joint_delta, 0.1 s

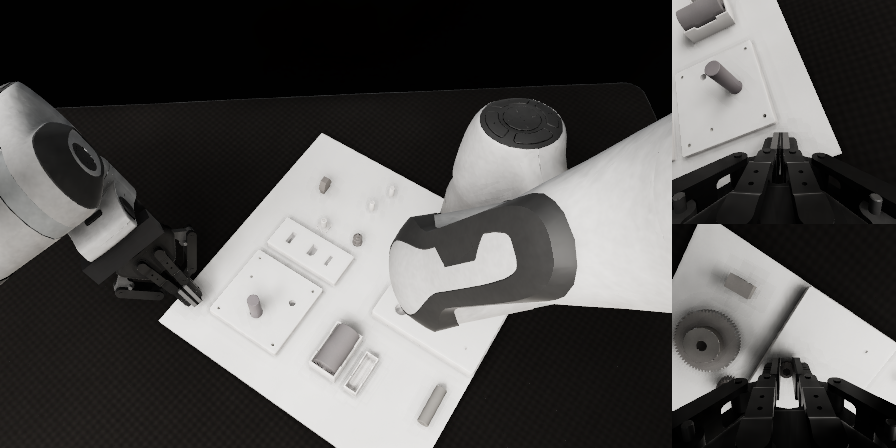R joints 10 19 1 -138 -1 157 59, 481 -158 43, -1 0 -100, -100 5 1, 12. L joints 11 30 -8 -123 -30 128 130, 481 194 30, -28 -47 -84, -58 78 -24, 1. Camera 156 5 771, 50 -1 -87, -2 -100 0

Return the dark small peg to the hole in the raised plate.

R500500500500500500500521 L500517498507498511508499
